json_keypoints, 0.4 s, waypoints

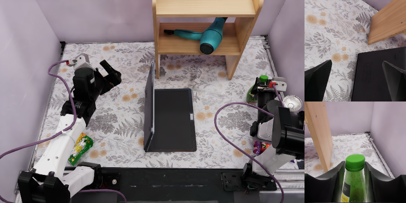R 382 -393 154, 97 -17 15, -17 -98 1, 33. L 353 236 233, 91 -9 -41, 14 -85 51, 90. Camera -171 24 959, 49 5 -87, 1 -100 -5
{"right": {"points": [265.0, -372.1, 135.5, 386.4, -366.7, 153.7, 377.2, -418.6, 154.2]}, "left": {"points": [244.1, 246.5, 282.1, 361.1, 189.2, 261.1, 345.2, 282.7, 205.4]}}

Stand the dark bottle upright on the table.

{"right": {"points": [264.9, -371.8, 136.1, 388.0, -360.2, 152.2, 375.6, -426.8, 152.6]}, "left": {"points": [244.1, 246.6, 282.2, 361.1, 189.2, 261.3, 345.3, 282.7, 205.6]}}
